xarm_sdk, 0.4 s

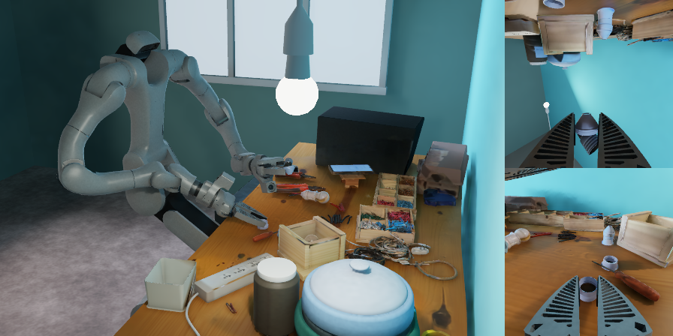R 456 -37 24, 86 24 -44, 28 -96 1, 32. L 534 14 202, 73 -64 25, 66 75 1, 41. Camera 1074 -1590 828, -36 87 -34, 92 39 0
right.set_servo_cartesian([456.0, -37.0, 23.7, 179.1, -63.9, 16.8])
right.set_gripper_position(225)
left.set_servo_cartesian([534.4, 14.1, 202.4, 1.4, 75.5, -39.7])
left.set_gripper_position(287)

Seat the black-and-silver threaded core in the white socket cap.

right.set_servo_cartesian([455.6, -36.0, 23.4, 180.0, -63.6, 16.0])
right.set_gripper_position(343)
left.set_servo_cartesian([534.2, 13.9, 202.5, 1.2, 75.4, -40.0])
left.set_gripper_position(186)
